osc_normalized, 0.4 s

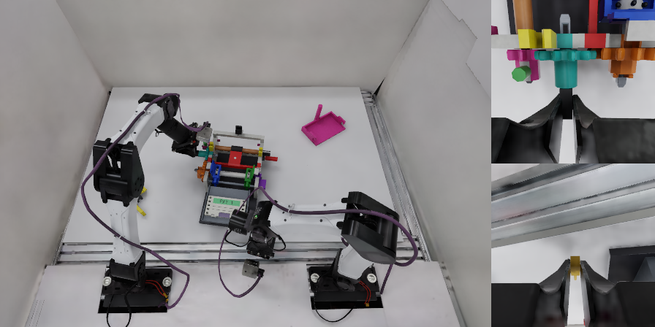R 133 -78 33, 6 -3 -100, 28 96 -1, 9. L 404 155 96, -8 -59 -81, -99 15 -1, 12. Camera -170 -14 946, 53 -1 -85, -1 -100 0

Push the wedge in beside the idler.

[0.017, 0.050, 0.561, 0.065, -0.021, -0.016, 1.00, 0.000, 0.000, 0.000, 0.000, 0.000, 0.000, 1.00]
